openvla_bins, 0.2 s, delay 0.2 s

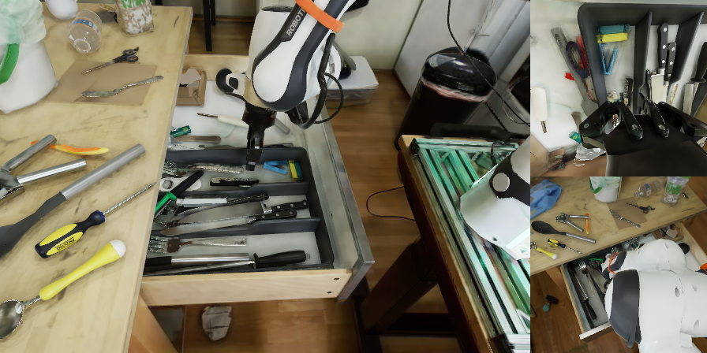R -35 -37 774, -18 75 64, 4 65 -76, 33. Camera 666, 6 -65 -76

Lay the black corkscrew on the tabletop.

120 140 138 130 128 129 104
